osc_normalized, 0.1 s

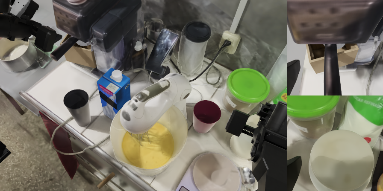R 495 -296 175, 73 10 -68, 14 -99 1, 86. L 346 365 290, 77 2 -64, 2 -100 -1, 86. Camera 47 -211 789, 46 33 -82, 59 -81 0

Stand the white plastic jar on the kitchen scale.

[0.023, 0.003, -0.034, 0.000, 0.000, 0.000, -1.00, 0.000, 0.000, 0.000, 0.000, 0.000, 0.000, -1.00]
